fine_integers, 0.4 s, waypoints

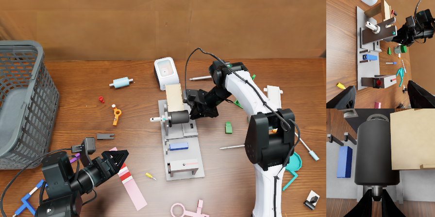R 407 -75 99, -17 56 -81, 99 7 -16, 11. L 219 169 203, 62 -64 -45, 4 -54 84, 60. Camera 20 36 866, 48 0 -88, -2 -100 -1
40686,-7536,9906,-17954,-18306,-4024,1140,21892,16938,20307,20621,4366,6941,5979

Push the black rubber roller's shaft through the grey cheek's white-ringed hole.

39841,-4121,10648,-17233,-18150,-4284,0,21889,16933,20310,20608,4357,6929,5928
